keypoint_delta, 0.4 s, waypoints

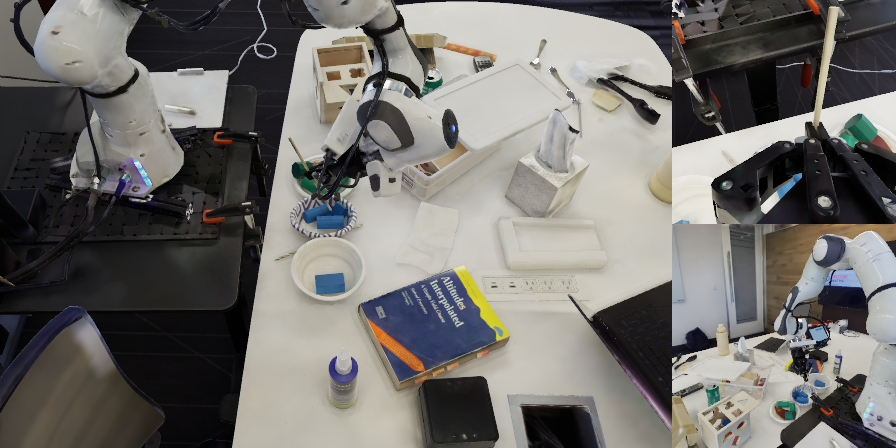R -50 915 805, -73 63 26, 35 1 94, 5. Camera 1076, 0 81 59, 100 0 0

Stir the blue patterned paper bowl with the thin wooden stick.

R473509528503502507501502498
